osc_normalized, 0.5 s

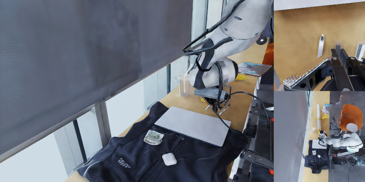R 530 -267 18, -7 -23 -97, 100 -6 -5, 10. Camera 338 604 514, 58 -71 -41, -79 -60 -7

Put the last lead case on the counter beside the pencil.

[-0.003, 0.000, 0.000, 0.000, 0.000, 0.000, 1.00]
